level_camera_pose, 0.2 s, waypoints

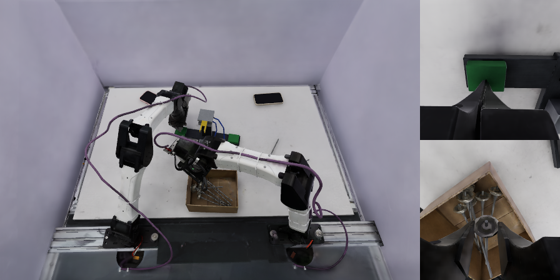R -41 805 355, -23 94 26, 58 -8 81, 31. L -142 884 623, 5 95 30, 99 0 -17, 0. Camera 926, 0 85 53, 100 0 0
R490701339477594526558492581031 L465721406505595530599500483000

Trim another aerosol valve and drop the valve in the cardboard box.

R488704337474595519552496586000 L465728407504596529599500484000
